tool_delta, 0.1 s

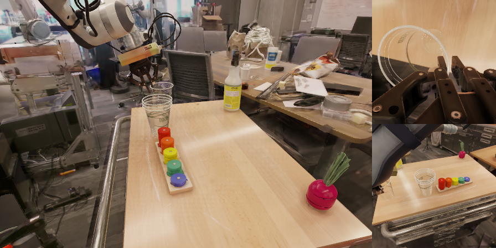R -143 265 810, 30 95 10, -90 32 -30, 15. Camera 363, -1 46 89, 100 1 0

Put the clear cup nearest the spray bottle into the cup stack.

R502499499502500502493
